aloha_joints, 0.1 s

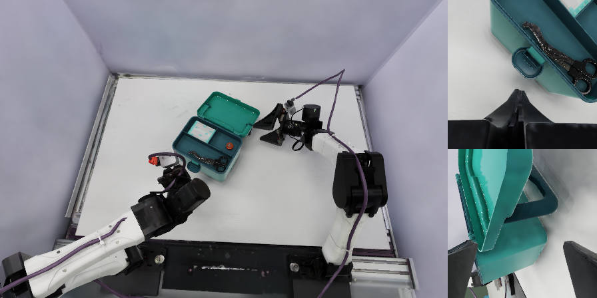R joints 5 127 79 6 -56 47, 464 -108 85, 34 86 -37, -4 -38 -92, 91. L joints -54 68 49 -37 -47 -65, 248 140 170, 82 13 -56, 32 -92 25, 0. Camera 49 10 866, 39 2 -92, 5 -100 0
[-0.944, 1.191, 0.863, -0.650, -0.828, -1.139, 0.00, 0.081, 2.215, 1.376, 0.097, -0.972, 0.821, 0.99]

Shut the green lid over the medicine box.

[-0.944, 1.190, 0.865, -0.661, -0.824, -1.138, 0.00, 0.058, 2.246, 1.372, 0.345, -0.995, 0.880, 1.00]
